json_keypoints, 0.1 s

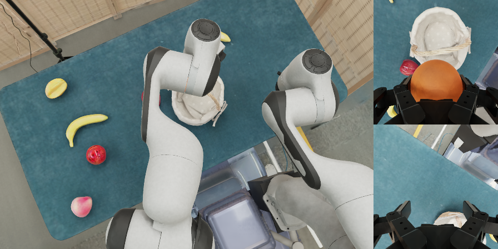R 330 -252 303, 1 0 -100, -63 78 -1, 85. L 465 5 318, -4 10 -99, -87 -49 -2, 69. Camera 150 127 1332, 18 -6 -98, -31 -95 0
{"right": {"points": [329.4, -252.0, 423.2, 363.3, -292.8, 303.5, 297.4, -211.3, 303.0]}, "left": {"points": [469.1, -6.3, 437.3, 426.0, -16.8, 317.2, 503.8, 27.3, 318.7]}}

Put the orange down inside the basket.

{"right": {"points": [329.4, -252.0, 423.2, 363.3, -292.9, 303.5, 297.4, -211.2, 302.9]}, "left": {"points": [496.3, -49.2, 432.6, 467.2, -52.0, 313.5, 510.1, -26.2, 312.9]}}
